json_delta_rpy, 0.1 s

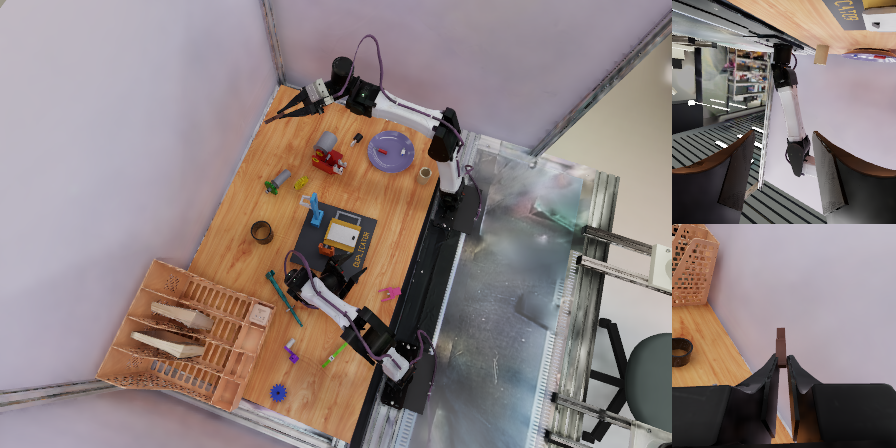R 558 -229 398, 64 76 5, 64 -57 51, 9. L 240 48 151, -50 -67 -54, 84 -52 -13, 54. Camera 214 303 1349, 10 -28 -95, -94 -34 0

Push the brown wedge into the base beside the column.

{"right": {"position": {"x": -5.0, "y": 9.5, "z": 0.6}, "rotation": {"roll": -0.5, "pitch": 0.3, "yaw": 0.7}, "grip": 0.00}}
